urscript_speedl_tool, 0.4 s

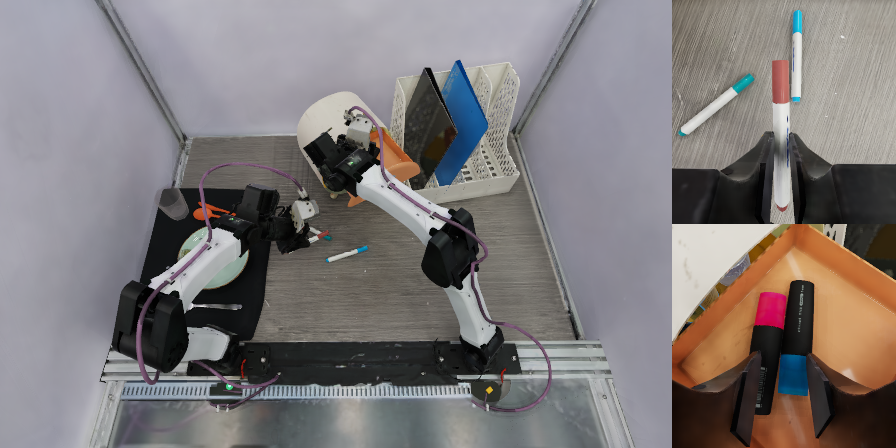R 39 753 616, 34 45 83, 93 -3 -37, 38. L -102 840 435, 73 63 26, 34 -2 -94, 12. Camera 963, -3 87 50, 100 3 0

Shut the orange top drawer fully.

speedl(in_tool([0.157, -0.008, -0.085, 0.46, 0.08, 0.17]), a=5) # right
rq_move(143) # right
speedl(in_tool([0.000, 0.000, 0.000, 0.00, 0.00, 0.00]), a=5) # left
rq_move(255) # left
